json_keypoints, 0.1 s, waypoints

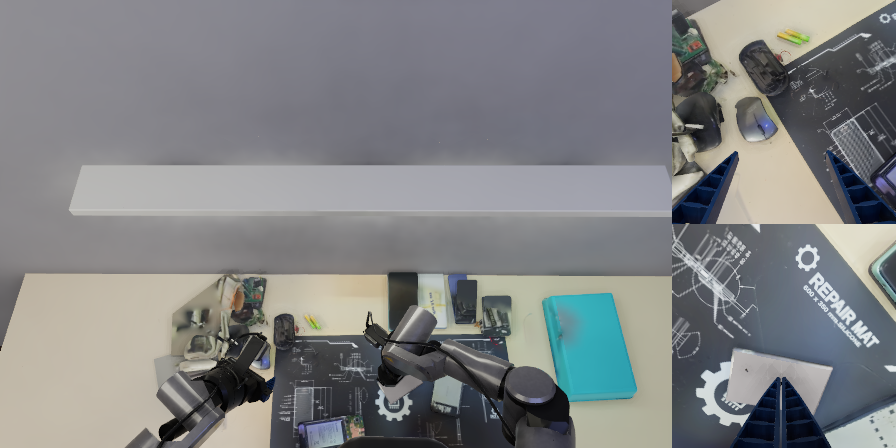R 380 -98 32, -1 1 -100, 72 -69 -2, 1. L 359 236 114, 47 -27 -84, -49 -87 0, 74. Camera 63 22 1362, 48 3 -87, 3 -100 -2
{"right": {"points": [381.4, -99.8, 151.8, 372.4, -91.1, 32.0, 387.7, -105.8, 31.6]}, "left": {"points": [302.2, 267.9, 214.4, 335.6, 194.6, 113.7, 382.3, 276.7, 113.7]}}

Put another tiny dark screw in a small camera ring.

{"right": {"points": [383.2, -99.6, 153.6, 374.1, -91.4, 33.8, 388.5, -105.3, 33.4]}, "left": {"points": [302.2, 267.8, 214.4, 335.1, 193.3, 113.8, 382.8, 277.4, 113.7]}}
